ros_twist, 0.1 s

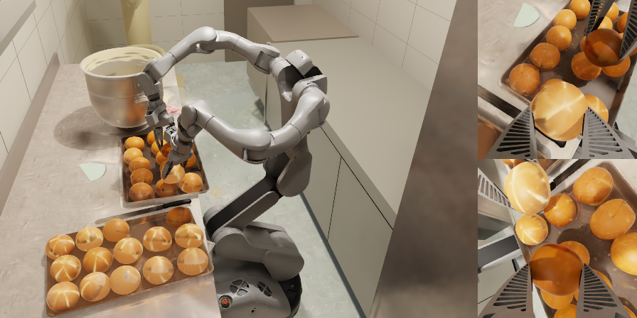R 252 -226 141, -16 30 -94, 80 -52 -30, 91. L 282 -37 141, 18 -39 -90, -90 -44 1, 93. Base. Camera 511 1461 1227, -27 -78 -56, -94 33 0

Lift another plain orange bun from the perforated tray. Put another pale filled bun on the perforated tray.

right_twist: {linear: {x: 0.091, y: -0.059, z: -0.006}, angular: {x: 0.22, y: 0.14, z: -0.95}}
right_gripper: {position: 0.088}
left_twist: {linear: {x: -0.162, y: -0.178, z: -0.007}, angular: {x: 0.04, y: -0.02, z: -0.08}}
left_gripper: {position: 0.090}
cmd_vel: {linear: {x: 0.000, y: 0.000}, angular: {z: 0.00}}
